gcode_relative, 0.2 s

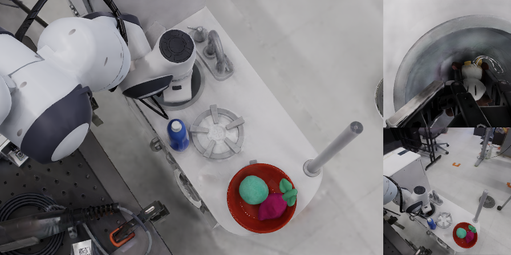R 567 196 -25, 2 17 -98, 94 34 8, 32. Camera 373 -220 1232, 13 21 -97, 85 -53 0

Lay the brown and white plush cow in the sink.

G91 G1 X0.3 Y-0.2 Z0.2 A0.0 B0.0 C0.0 S0.3
